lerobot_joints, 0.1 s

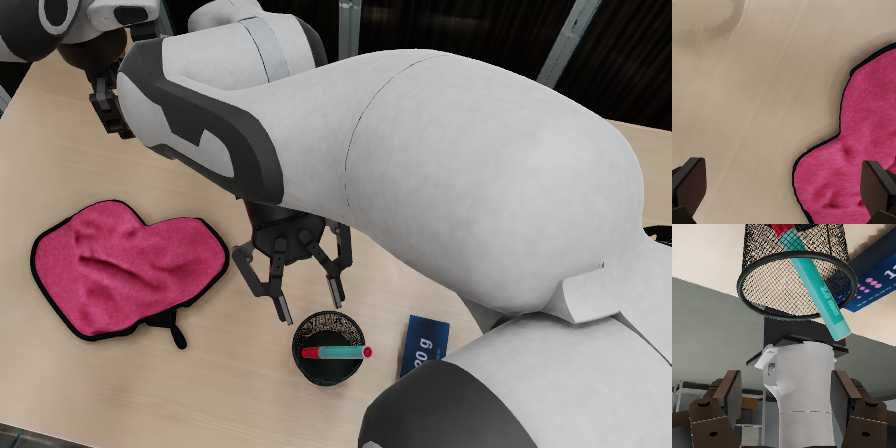R joints 12 33 24 -95 -4 73 -34, 367 1 187, -70 -38 -61, 48 -88 0, 50. L joints 10 10 -7 -116 1 126 26, 583 278 216, -1 0 -100, -93 -36 1, 85. Camera 178 -59 822, 42 7 -91, 15 -99 0
{"right_j1.pos": 12.0, "right_j2.pos": 32.8, "right_j3.pos": 24.2, "right_j4.pos": -94.9, "right_j5.pos": -4.4, "right_j6.pos": 72.7, "right_j7.pos": -33.5, "right_grip.pos": 59, "left_j1.pos": 9.9, "left_j2.pos": 10.4, "left_j3.pos": -7.4, "left_j4.pos": -115.7, "left_j5.pos": 1.4, "left_j6.pos": 125.5, "left_j7.pos": 25.6, "left_grip.pos": 100}

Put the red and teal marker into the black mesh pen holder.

{"right_j1.pos": 12.6, "right_j2.pos": 34.5, "right_j3.pos": 24.0, "right_j4.pos": -90.8, "right_j5.pos": -4.5, "right_j6.pos": 68.9, "right_j7.pos": -33.2, "right_grip.pos": 59, "left_j1.pos": 9.9, "left_j2.pos": 10.4, "left_j3.pos": -7.4, "left_j4.pos": -115.7, "left_j5.pos": 1.4, "left_j6.pos": 125.5, "left_j7.pos": 25.6, "left_grip.pos": 99}
